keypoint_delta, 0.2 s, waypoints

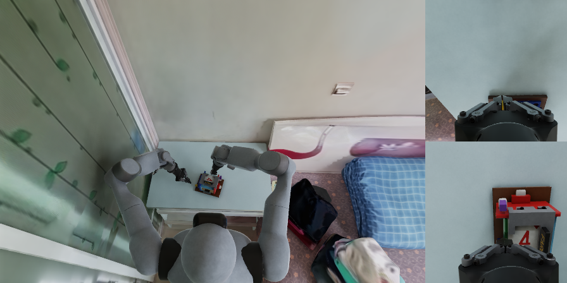R -28 1306 641, -24 97 7, -29 0 -96, 0. L -168 1354 603, 51 84 -16, 29 0 96, 4. Camera 1396, -1 83 56, 100 2 0

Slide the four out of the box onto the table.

R499501497500500499500500499 L500500500499500496501500504
